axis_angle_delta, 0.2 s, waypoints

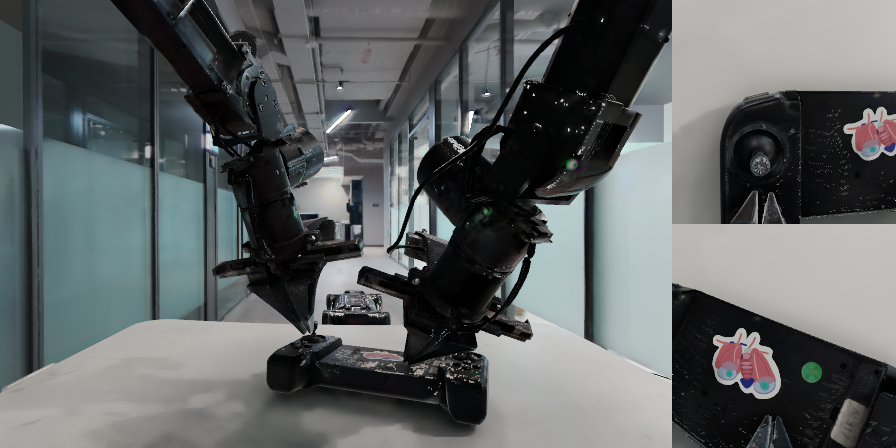R 409 -64 41, 54 33 -78, 8 -94 -34, 0. L 445 47 65, 25 -26 -93, -34 -93 17, 5. Camera -23 7 182, 100 1 -2, 1 -100 0

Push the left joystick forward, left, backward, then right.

right position: -0.8 -0.3 -0.9; rotation: -0.55 0.62 0.55 1.0
left position: 0.2 0.1 -0.2; rotation: 0.38 -0.80 0.47 0.5; gripper: 0.3
